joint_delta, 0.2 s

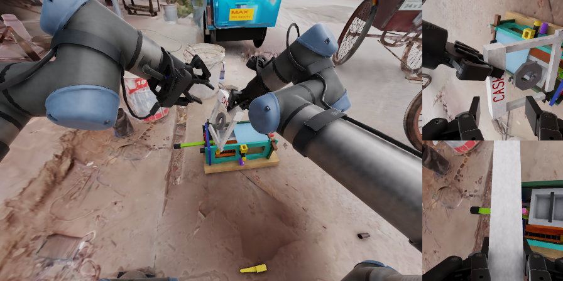R joints -60 -91 -93 -53 108 21, 562 -44 405, 30 52 -80, 29 -85 -44, 34. L joints -85 -75 -95 -69 53 147, 491 53 512, 46 -56 -69, -26 66 -71, 51. Camera 94 4 750, 66 6 -75, 6 -100 -3

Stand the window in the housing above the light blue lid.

R517472566390378495466 L501500500500500501500
